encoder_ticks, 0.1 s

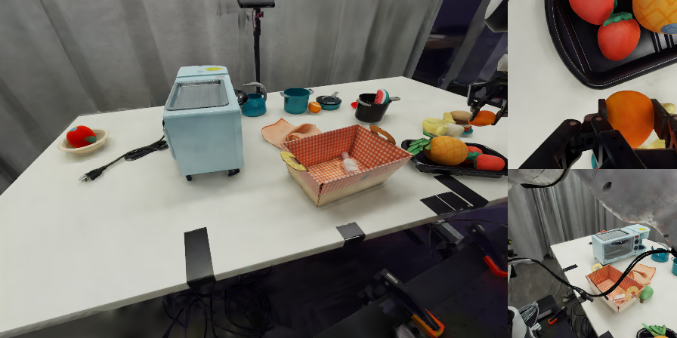R joints -21 22 -27 -119 15 138 -1, 398 -431 108, -1 0 -100, 83 55 -1, 44. Camera 147 383 393, 72 -28 -63, -39 -92 -4
1810,2304,1742,695,2217,3617,2039,44

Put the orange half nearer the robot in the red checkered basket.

1865,2205,1735,590,2176,3642,2091,4
